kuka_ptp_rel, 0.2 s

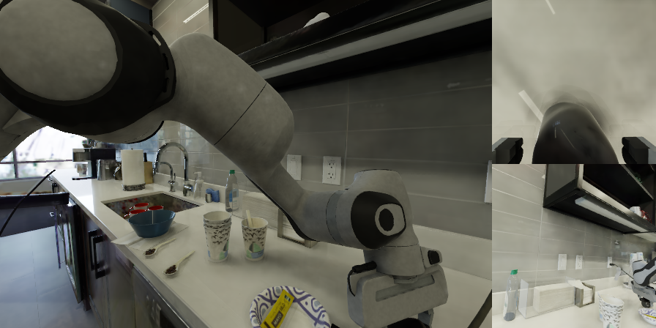R joints -28 44 -4 -86 -16 129 -35, 592 -399 32, -13 -23 -96, 86 -51 0, 76. Camera 170 -403 360, 74 66 -9, 67 -75 0

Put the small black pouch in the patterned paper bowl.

PTP_REL {A1 -0.11, A2 0.05, A3 0.08, A4 0.23, A5 0.03, A6 -0.15, A7 -0.31}
GRIP(77.4)
